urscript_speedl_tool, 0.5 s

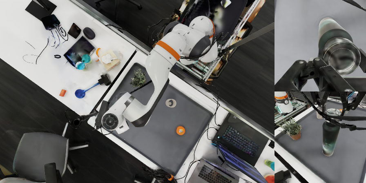R -104 900 -89, 0 100 0, 30 0 95, 58. Camera 1169, 0 100 6, 100 0 0

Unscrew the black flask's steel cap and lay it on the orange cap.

speedl(in_tool([0.000, 0.000, -0.011, 0.00, 0.01, 0.01]), a=5)
rq_move(140)
